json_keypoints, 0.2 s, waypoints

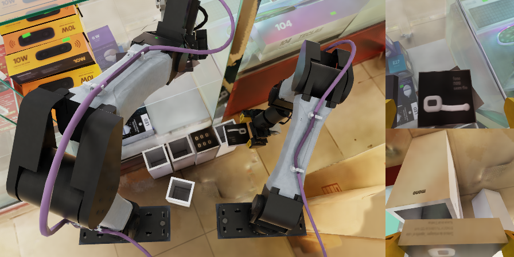R 295 -208 247, -9 40 -91, -99 -15 4, 77. L 423 29 602, 69 -3 -72, 1 -100 6, 93. Camera 2 16 1156, 33 -3 -94, -4 -100 2
{"right": {"points": [306.6, -255.6, 356.1, 343.4, -200.6, 244.8, 247.2, -214.8, 248.5]}, "left": {"points": [340.4, 32.8, 688.7, 423.8, -27.2, 605.0, 422.2, 85.2, 598.5]}}

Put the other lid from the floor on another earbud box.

{"right": {"points": [327.7, -228.5, 364.5, 353.8, -174.8, 252.6, 275.8, -200.9, 252.1]}, "left": {"points": [340.5, 32.7, 688.9, 424.0, -27.5, 605.3, 422.4, 85.3, 598.7]}}
